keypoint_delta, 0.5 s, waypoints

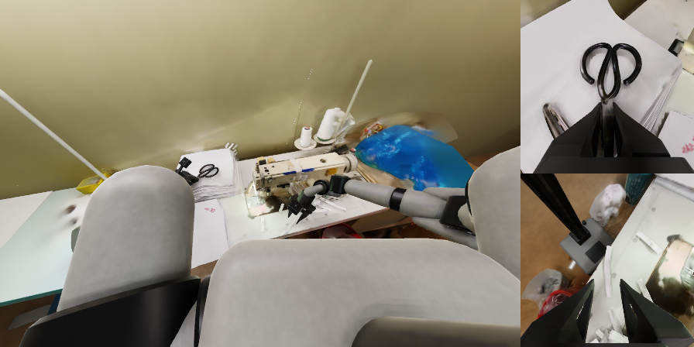R 134 605 286, -40 82 -40, -71 0 70, 40. L -359 590 508, 45 69 57, 79 0 -61, 18. Base. Camera 669, -1 74 68, 100 2 0

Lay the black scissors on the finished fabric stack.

R500500500497500503503500497 L501497503484499513513498490 B500500500
